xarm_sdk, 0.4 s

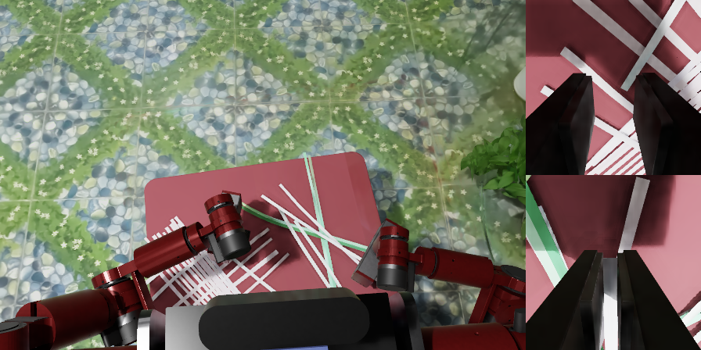R 245 -256 42, 0 0 -100, -81 59 0, 7. L 319 94 81, 0 0 -100, -97 26 0, 22. Camera 13 19 1246, 38 -2 -93, -6 -100 -1
right.set_servo_cartesian([244.8, -255.5, 42.2, -179.8, -0.2, -125.9])
right.set_gripper_position(75)
left.set_servo_cartesian([319.1, 94.4, 80.8, -179.9, 0.2, -104.8])
left.set_gripper_position(237)

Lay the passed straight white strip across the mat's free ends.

right.set_servo_cartesian([249.4, -232.6, 45.3, -179.9, 0.1, -121.2])
right.set_gripper_position(0)
left.set_servo_cartesian([319.2, 94.4, 80.8, -179.9, 0.2, -104.9])
left.set_gripper_position(239)
